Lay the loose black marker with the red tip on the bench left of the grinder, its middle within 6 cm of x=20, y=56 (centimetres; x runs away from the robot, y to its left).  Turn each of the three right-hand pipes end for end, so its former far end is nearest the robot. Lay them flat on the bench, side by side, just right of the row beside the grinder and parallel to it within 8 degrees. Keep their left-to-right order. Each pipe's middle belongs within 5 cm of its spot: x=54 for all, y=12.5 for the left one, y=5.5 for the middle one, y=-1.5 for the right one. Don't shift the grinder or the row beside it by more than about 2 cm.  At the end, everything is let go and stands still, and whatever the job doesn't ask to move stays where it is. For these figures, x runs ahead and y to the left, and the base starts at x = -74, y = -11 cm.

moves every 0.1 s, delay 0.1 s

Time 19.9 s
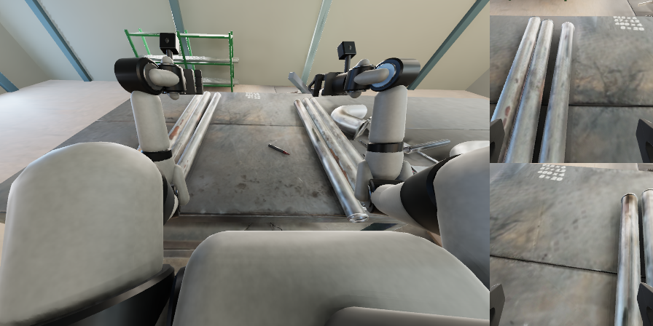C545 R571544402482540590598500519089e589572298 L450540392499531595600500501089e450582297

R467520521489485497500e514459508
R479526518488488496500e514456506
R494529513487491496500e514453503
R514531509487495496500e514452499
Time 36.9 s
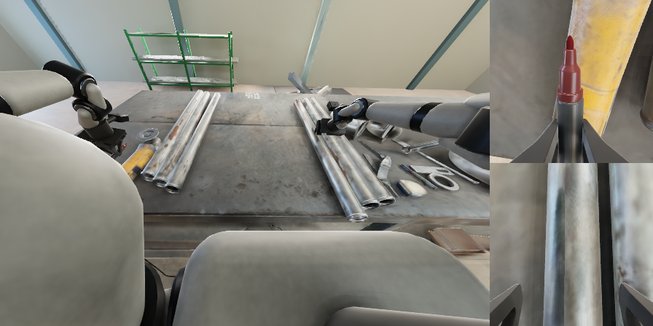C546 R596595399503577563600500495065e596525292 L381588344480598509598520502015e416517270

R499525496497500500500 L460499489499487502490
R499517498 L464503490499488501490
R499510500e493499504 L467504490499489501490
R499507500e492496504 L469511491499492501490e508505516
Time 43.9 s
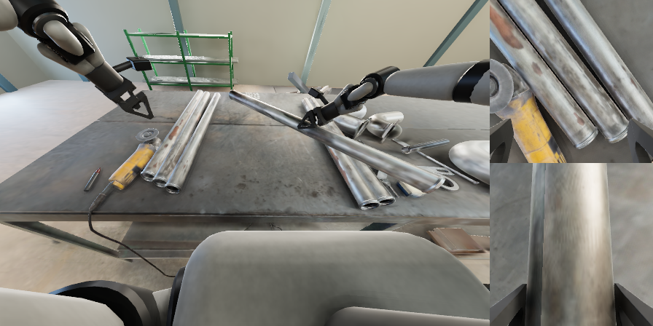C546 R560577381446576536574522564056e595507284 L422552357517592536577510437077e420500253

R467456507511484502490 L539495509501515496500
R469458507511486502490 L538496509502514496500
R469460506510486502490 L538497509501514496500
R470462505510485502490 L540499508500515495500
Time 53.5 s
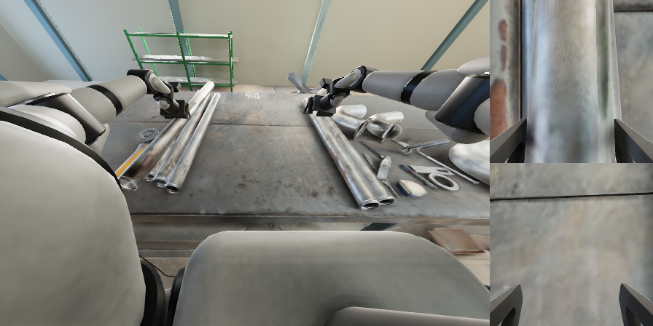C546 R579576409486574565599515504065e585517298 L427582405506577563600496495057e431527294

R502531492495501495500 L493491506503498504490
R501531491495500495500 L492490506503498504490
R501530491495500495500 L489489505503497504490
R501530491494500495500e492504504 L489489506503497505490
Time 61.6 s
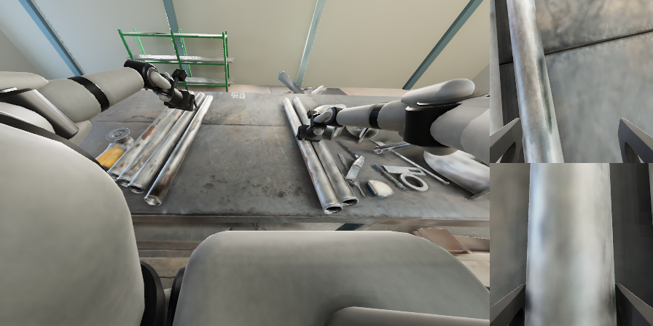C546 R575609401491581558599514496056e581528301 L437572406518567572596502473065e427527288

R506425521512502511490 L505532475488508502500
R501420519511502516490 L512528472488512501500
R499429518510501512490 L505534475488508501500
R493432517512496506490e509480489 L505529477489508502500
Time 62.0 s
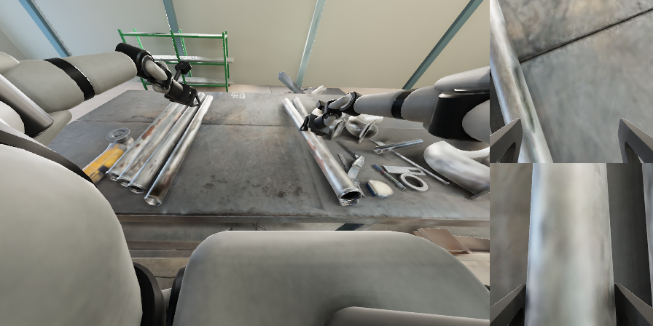C546 R576597401479579558595530495056e585523298 L444565402528568568591504458065e426521284

R485434513512490504490e511480488 L510527474488512502500
R476439505511484503490 L514524471488515502500
R471446502511481500490 L513517473489514502500
R469447502512480499490 L512519474489514502514
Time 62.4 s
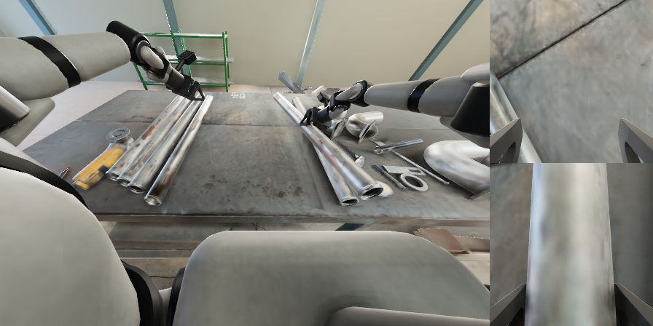C546 R571590398468577555594532510056e588519295 L452557397539569560581505441065e426516282

R469444503513480499490 L513520475489514502514
R470441505514481499490 L513523476489515502508
R472440505514481500490 L514524476489515502500
R471441505515481500490 L516531476489516503500
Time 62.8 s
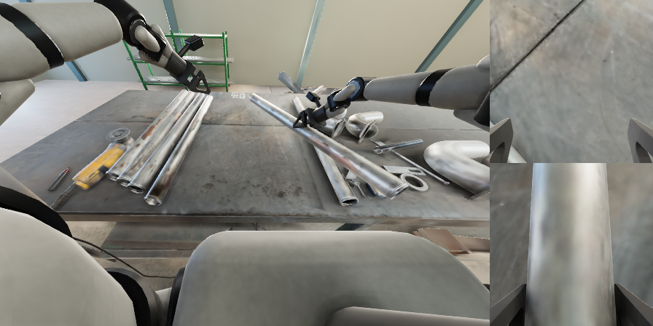C546 R560587391456578545588528538056e589515292 L462548390550571549564507424078e427512279

R469442504515480501490 L518536476489517503500
R467443504515479502490 L518538476489518502500
R466444503515479502490 L518538477489518502500
R466447502515479502490 L520537477489518502500
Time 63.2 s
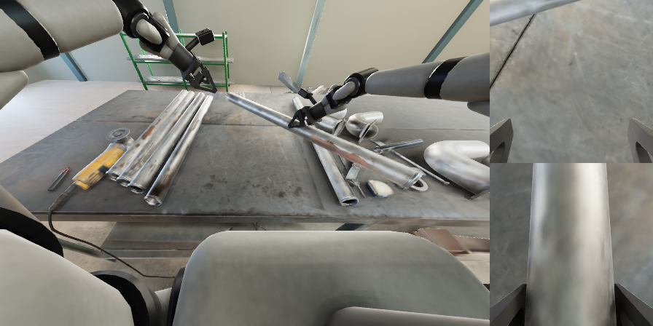C546 R551583386446576535574524562056e589511289 L472544383559573533540509409078e427510279

R466449501514479501490 L522537478489518502500
R466453500513479501490 L521536478490518503500
R465456500512479501490 L520535479490517503500
R462459498512478502490 L514535483490512502500
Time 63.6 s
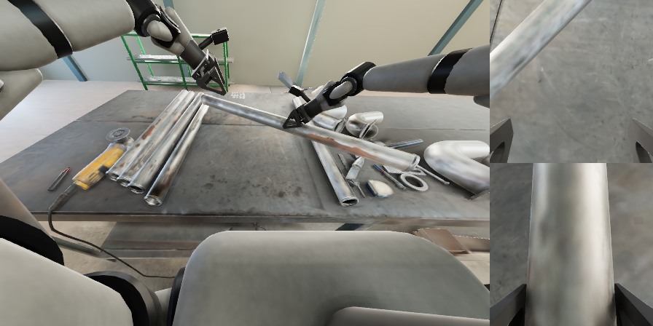C546 R543580380440576524555518581056e588509288 L483543376563576515512509401078e429510281

R459459497512477502490 L508535488490508502500
R468460502511485503490 L499536493490502501500
R472460503511487504490 L494535497490499501500
R475461504511487504490 L491534499490497500500
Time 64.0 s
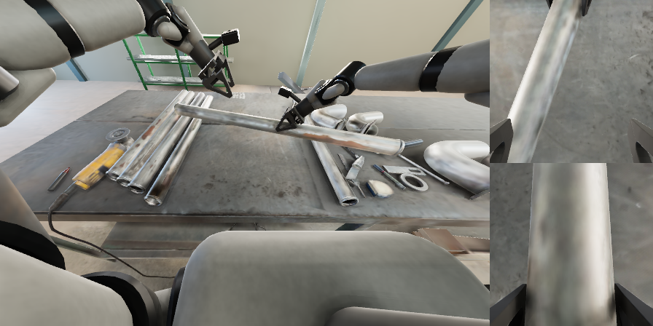C546 R533579375436576511534515593056e586508289 L489544372563577506499509400078e430510282

R477462503510487503490 L492535498491497501500
R479463505509492503490 L491535499491496501500
R480463506509493504490 L490536499490496501500
R480462506509492504490 L492529499492497501500
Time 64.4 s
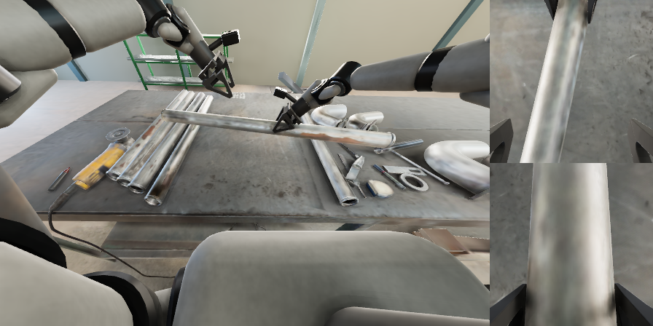C546 R529579373436577506522512597056e585508290 L489546372563577505499507400078e430511283

R481463506509491504490 L495517499495498500500
R480463506509492505490e500494498 L499506499
R480463506509493505490e500494498
R481464506508493505490
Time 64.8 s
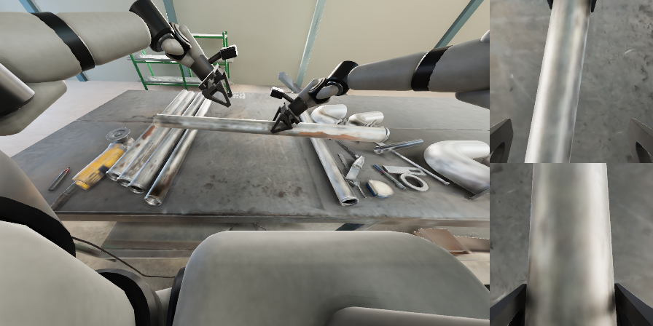C546 R526578371437577502514509599056e584508290 L487552372563578502501502400078e430513284

R483466505508493505490
R484466507508495505490
R484465509507497506490
R485465509507498506490
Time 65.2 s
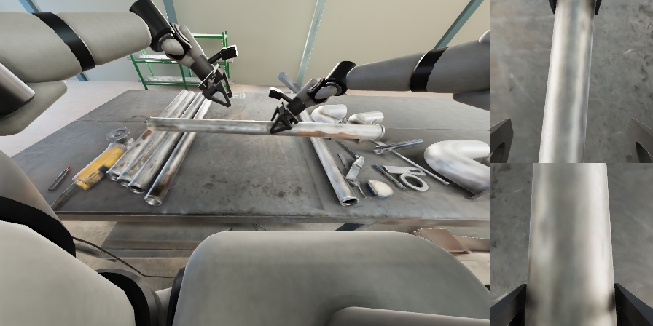C546 R525578370437577499509508599056e585509291 L487552372563578502501502400078e430513284

R486465509507498506490
R486465509507498505490
R486464509507498506490
R489469508506499505490
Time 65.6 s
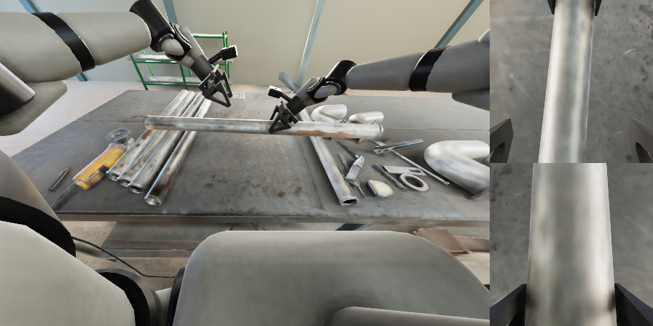C546 R524576371435576500507506600056e584508291 L487552372563578502501501400078e430513284

R494480504503500503490
R501493502
R504501501
R504501500
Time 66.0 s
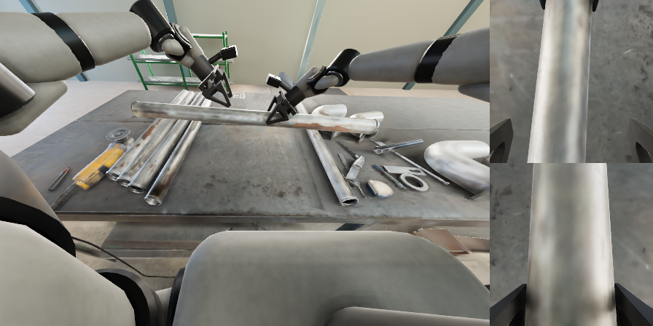C546 R521569373432574503506502600056e584507290 L487552372563578502501501400078e430513284

R503501500
hold
hold
hold
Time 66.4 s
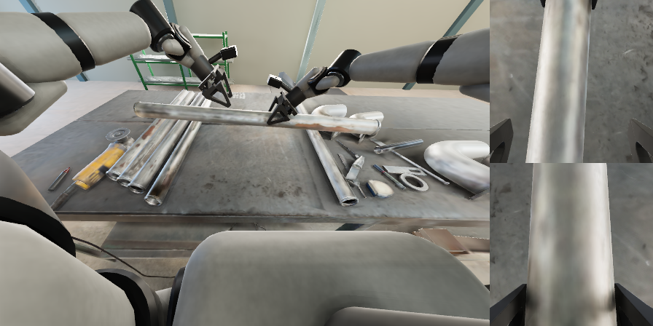C546 R522569373433574503507503600056e584507290 L487552372563578502501501400078e430513284

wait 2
L509509502500502501500
L519520504500503502500
L525529505501504502500
L524530507501504502500
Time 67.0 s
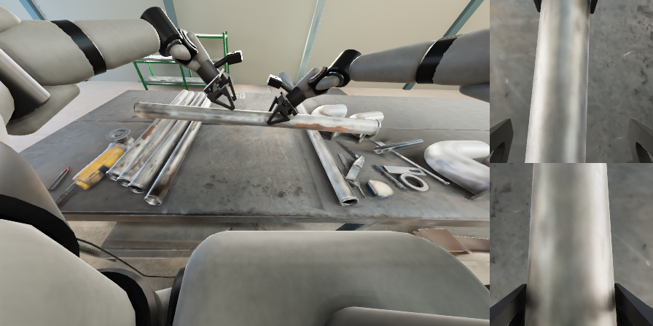C546 R522569373433574503507503600056e584507290 L492556372563578499498500400078e432514287

L515526507501502502500
L510522506
L504517504
L500514503
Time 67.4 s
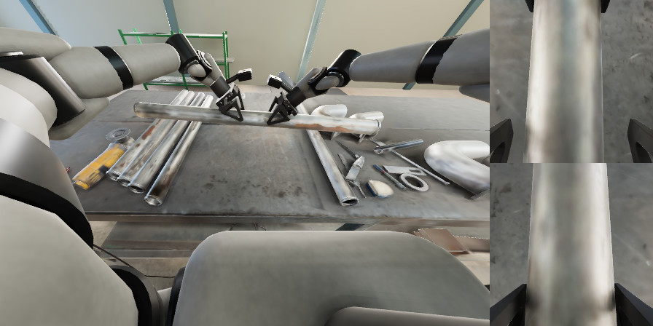C546 R522570373433574503507503600056e584507290 L498567374562579496495499400078e434519291

L499507503503501501460
L499502503503501501460
R499500500 L499497503502500501460
R500502500 L500495501501500500460
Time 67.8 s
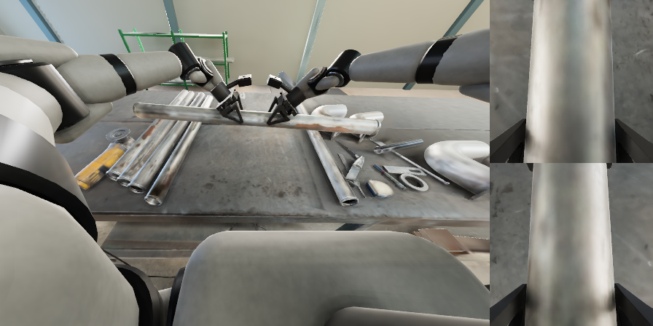C546 R522570372433574502506503600056e584507290 L498570374561579497495500400056e434520291

R500508500 L501490501501500499460
R500514500 L501484501501501497460
R500514501 L501484501501501497490
R500513501 L502482501501500497490
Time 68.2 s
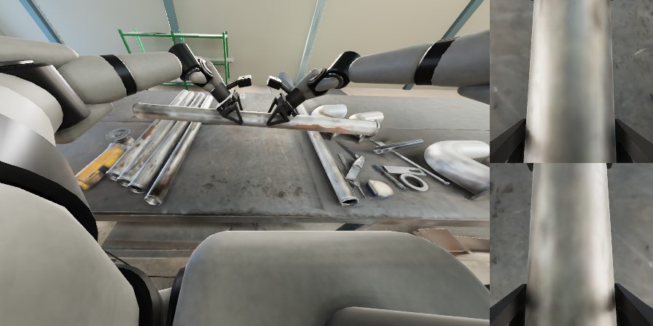C546 R521570372432573502506503600056e584507290 L497570374561579496495499400056e434520291

R501511501 L504481502502501497490
R502510501 L504480502502501497490
R503510501 L504481501502501497490
R503510501 L504481502502501497490
R504506501500501498520 L505480502503501497490
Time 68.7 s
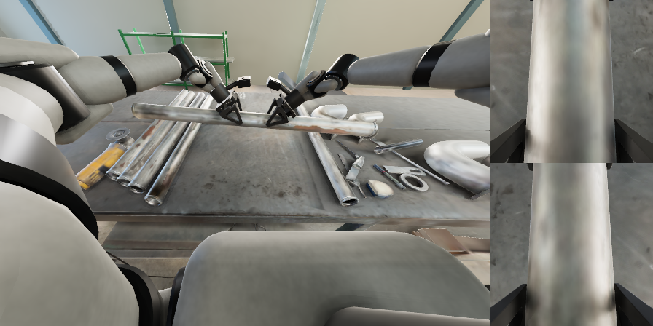C546 R521571372431573502506503600056e584508290 L497571374561579496496498400056e434521291

R506501501500501498520 L505480502503501497490
R511486500500501498519 L505481502503501497490
R515478494497499498500 L505481504504501498490
R518478493496500498500 L505482503504501498490
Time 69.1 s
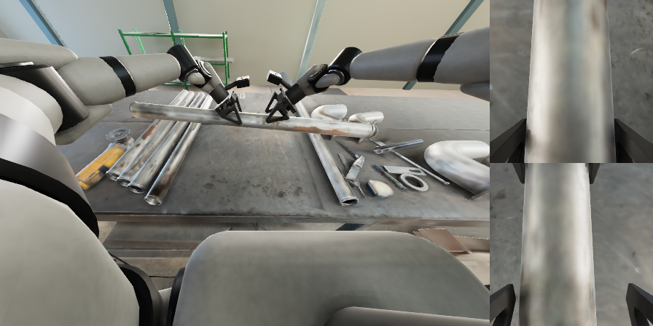C546 R521565374431572506506498600075e584506289 L497570374562578495496497400056e434521291

R523481495495504498500 L500487504502497499490
R526485496493506498500 L494493507501493499490
R523491497494505498500 L491498508500492500490
R527501502494510498500 L482501514500486501490
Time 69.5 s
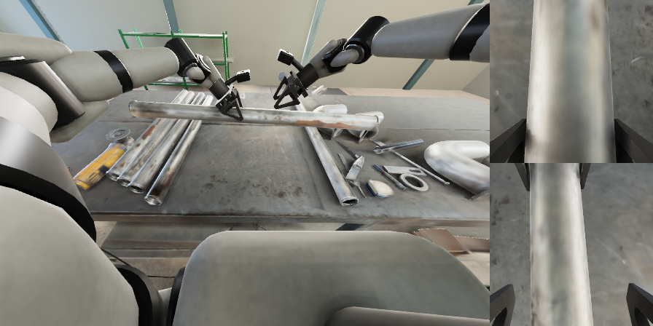C546 R527552375432572509511497599075e585502285 L497567374564577498499498400056e433519291

R533511505492516499500 L476502517499481500490
R539514509492520499500 L471502521499477500490
R543515511492521498500 L468503519499477501490
R541516510492520498500 L470503519499478500490
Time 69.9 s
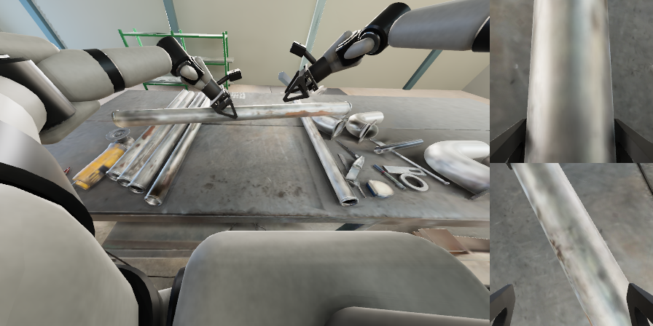C546 R537550380434572521531501595075e586500283 L489568380563577511523495403056e432519289

R538516509493519499500 L470503519499478499490
R537523508493518500500 L470503519498478499490
R536530507492518500500 L468502520499478500490
R536537506491518500500 L467500521500478500490
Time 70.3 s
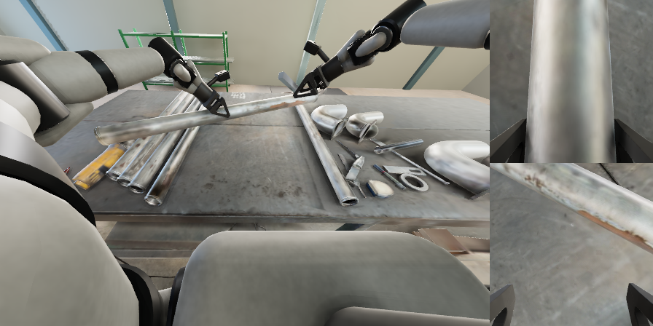C546 R549550387441572536554503584075e587501283 L479570385559576525550490414056e430520288

R534540505491517500500 L469500520501478500490
R534540505492517501491 L471502519502480501490
R532540505492517501491 L471505518503481502490
R523533501493512501494 L479503513503486502490
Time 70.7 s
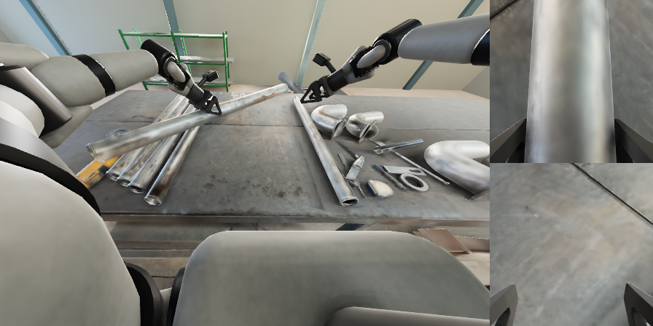C546 R562558393450573547573506568069e588504285 L469572392550576541572489432056e430521288

R524533501493512501500 L479503513503487503490
R526535503493514502500 L477502515503485503490
R526535501492513501500 L479499516504486503490
R523539500491512501500 L477500516504485504490
